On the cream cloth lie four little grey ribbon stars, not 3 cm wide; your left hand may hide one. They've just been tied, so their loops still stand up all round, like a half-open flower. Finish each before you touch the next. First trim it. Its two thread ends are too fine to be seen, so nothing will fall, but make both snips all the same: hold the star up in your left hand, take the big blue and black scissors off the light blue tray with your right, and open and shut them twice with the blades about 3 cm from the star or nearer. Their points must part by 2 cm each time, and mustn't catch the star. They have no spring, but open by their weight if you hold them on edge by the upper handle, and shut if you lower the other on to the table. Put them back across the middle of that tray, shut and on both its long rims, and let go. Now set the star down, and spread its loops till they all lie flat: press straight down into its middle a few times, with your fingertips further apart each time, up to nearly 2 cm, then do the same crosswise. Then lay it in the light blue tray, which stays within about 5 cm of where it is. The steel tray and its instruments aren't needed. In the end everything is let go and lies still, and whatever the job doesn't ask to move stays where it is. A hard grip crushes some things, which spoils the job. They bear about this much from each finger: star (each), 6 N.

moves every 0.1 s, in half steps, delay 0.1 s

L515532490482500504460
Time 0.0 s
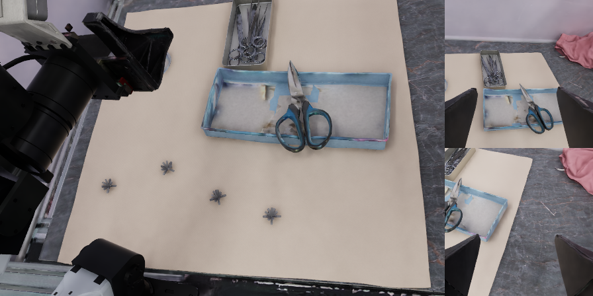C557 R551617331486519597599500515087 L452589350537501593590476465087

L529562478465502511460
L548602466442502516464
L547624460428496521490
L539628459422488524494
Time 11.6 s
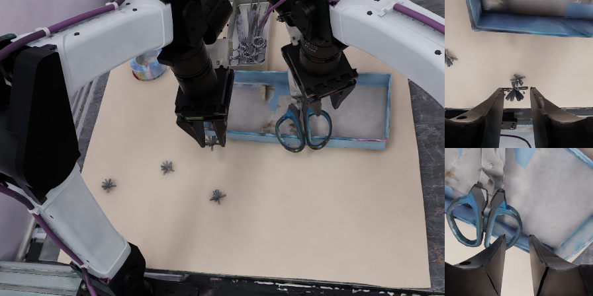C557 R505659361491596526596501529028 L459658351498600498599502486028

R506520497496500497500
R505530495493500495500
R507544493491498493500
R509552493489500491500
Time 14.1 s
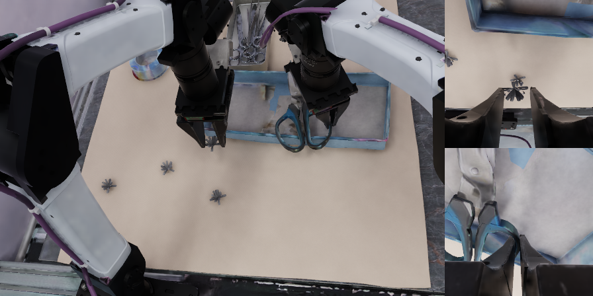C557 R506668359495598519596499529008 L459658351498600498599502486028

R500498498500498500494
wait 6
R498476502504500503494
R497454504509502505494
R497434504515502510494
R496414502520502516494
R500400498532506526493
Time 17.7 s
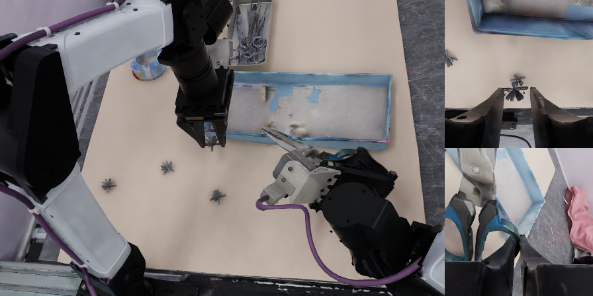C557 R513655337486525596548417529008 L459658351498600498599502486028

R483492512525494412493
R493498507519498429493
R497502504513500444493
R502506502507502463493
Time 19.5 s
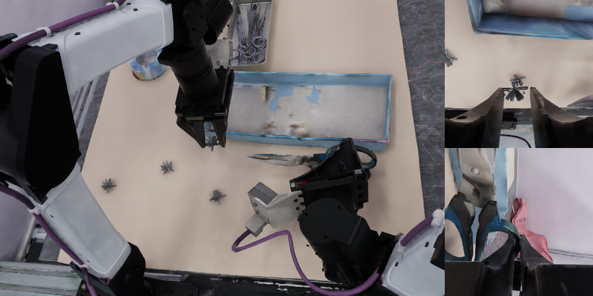C557 R510653339491517598499401516008 L459658350498600498599502486028

R498506500 L595496490
R498506500 L599488499
R498506500 L591484502505496495500
R500506500 L567484503504494498500
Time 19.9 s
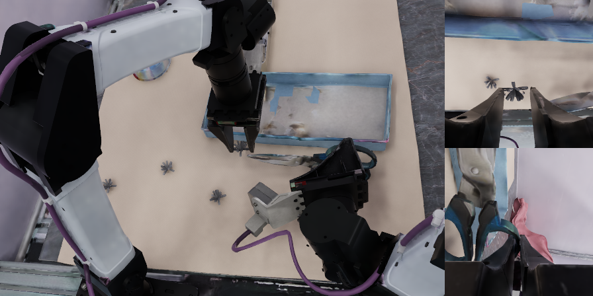C557 R510654339491517598499401516008 L472660348497600497599503483028

R500506500 L549486502502494498500
R500506500 L528486500
R500506498 L516486500
R498494500502496488493 L510486501
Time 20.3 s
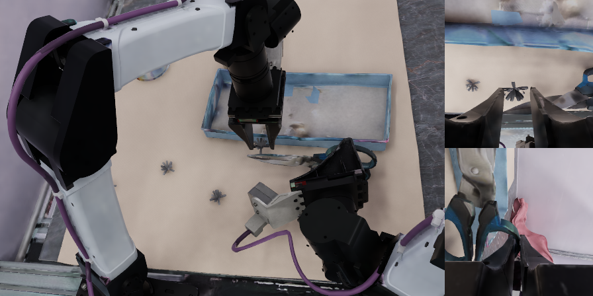C557 R510654339491516598499401516008 L479660348498600499599502485028

R494482503507494475493 L510486501
R491468505513490458493 L508488501
R491456505517490445493 L504492499
R491448505519490443493
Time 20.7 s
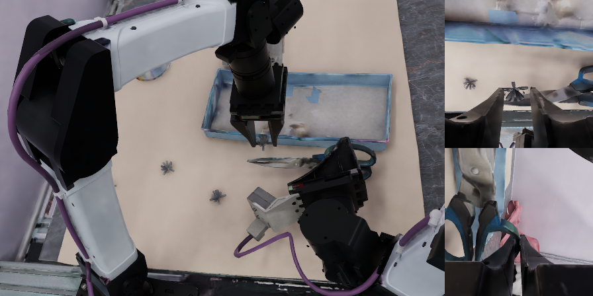C557 R509653339489517598487402515008 L480658348498600499599502486028

R489438506521490447493
R490440503520492467493
R492444503518496486493
R500468502508502513493
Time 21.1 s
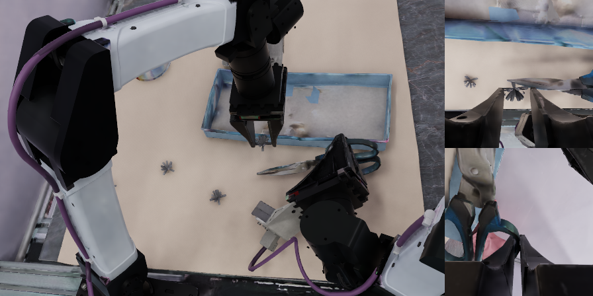C557 R508652340488517598460409511008 L480658348498600499599502486028

R508490499500508534493
R512504496495512553493
R514512496492516566493
R511512494493518569493
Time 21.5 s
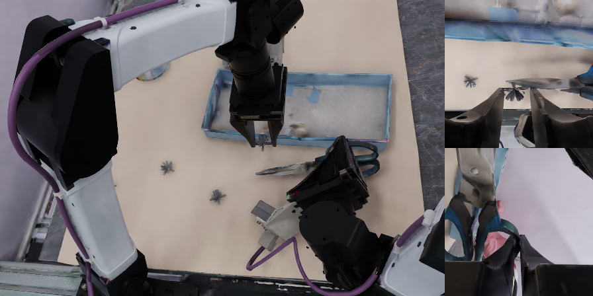C557 R509653339490518598469406514008 L480658348498600499599502486028

R507518495491516572493
R497520494491506556493
R489520493491500539493
R485520494491494523493
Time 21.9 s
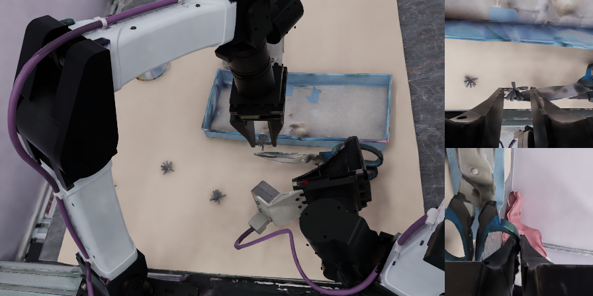C557 R512653339496515599496401515008 L480658348498600499599502486028

R483520494492490515493
R483518494491490509493
R481518494491488507493
R479502497496484488493
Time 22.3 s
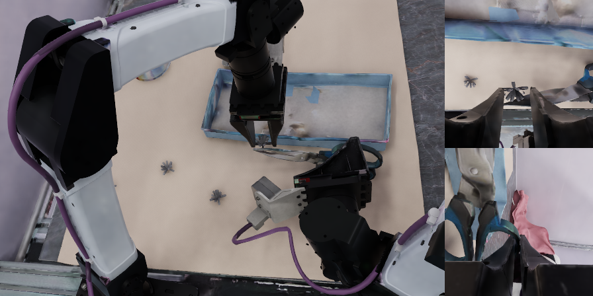C557 R513653339497515599502401515008 L480658348498600499599502486028

R476486501502480467493
R472470502508478451493
R474456503513478442493
R480450503517484441493
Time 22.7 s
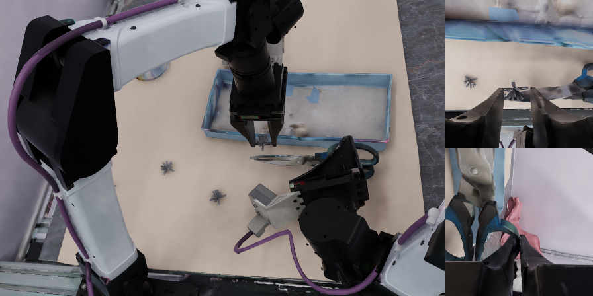C557 R510653340492516598488402515008 L480658348498600499599502486028

R484444502519486445493
R488446502517490463493
R492448499516494482493
R496454499514498496493
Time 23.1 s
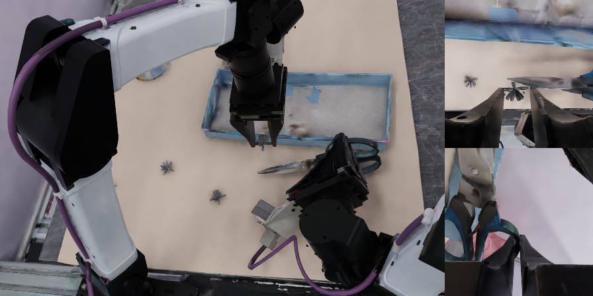C557 R508652340489517598460409512008 L480658348498600499599502486028

R498456498513500504493
R498456498513500508493
R498456498513500510493
R498460498511500511493
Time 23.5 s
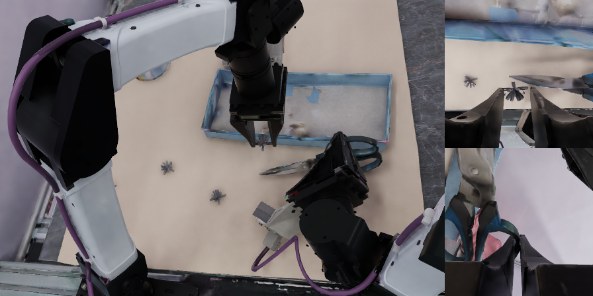C557 R508651340489517598456411510008 L480658348498600499599502486028

R500464498509500511493
R500470498507502509493
R502476500505502507493
R502482500505502505493
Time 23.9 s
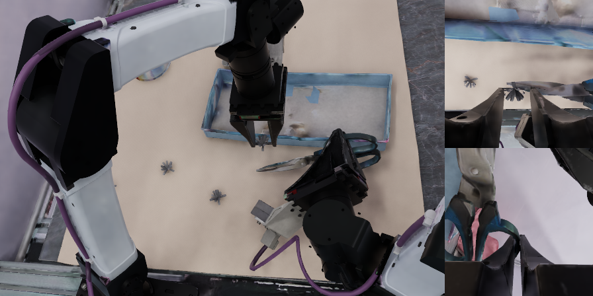C557 R508648340488513598458410507008 L480658348498600499599502486028

R504490501
R504498501
R502502502
R502504500
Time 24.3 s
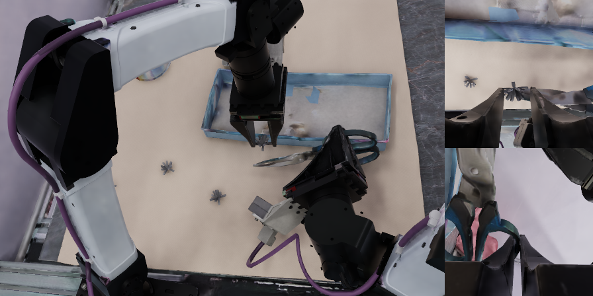C557 R508646340488511599460408505008 L480658348498600499599502486028

hold
hold
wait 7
L473492512
L445484523
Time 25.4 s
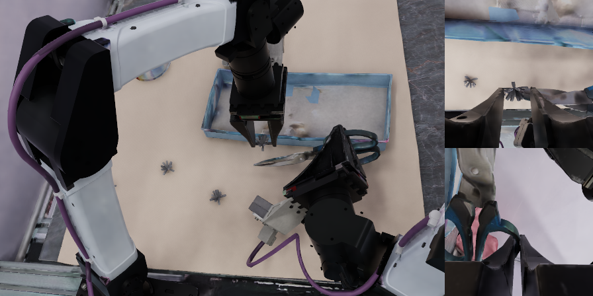C557 R508646340488511599460408505008 L480658348498600499599502486028

L449456527
L459426524
R500504500497504523493 L480398515
R502504500498508545493 L489386511
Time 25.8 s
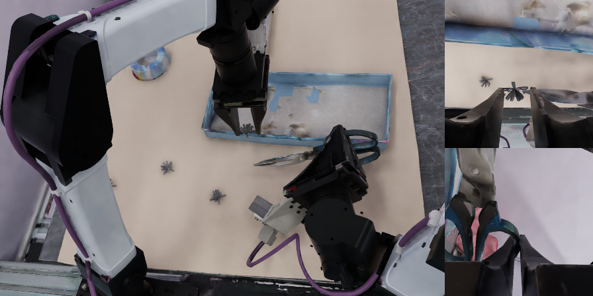C557 R508646340488511599460408505008 L474653354498600499599502488028

R504506498497514585493 L484406500
R503506496497520615493 L477430491493502505500
R503512496498526641493 L474466483489500507500
R502516498498530656493 L475486481489500509500
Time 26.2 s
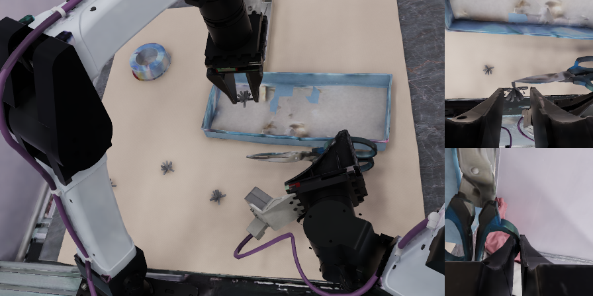C557 R509648339491510599491401509008 L476639358501600503599499486028

R502528500500528651493 L480500482491500507500
R500538500500526643493 L486502488493502505500
R498538500501522619493 L489502491495502505500
R498540500501520599493 L489502491495502505500
